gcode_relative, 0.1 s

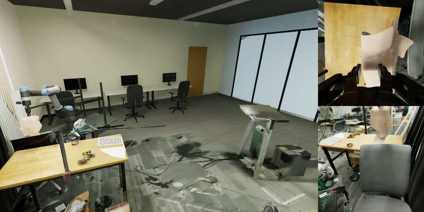R 625 385 412, 15 28 -95, -45 -84 -31, 32. Camera 1218 2457 1076, -80 -50 -33, -53 85 0

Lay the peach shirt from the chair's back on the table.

G91 G1 X0.0 Y0.0 Z0.0 A0.0 B0.0 C0.0 S20.1
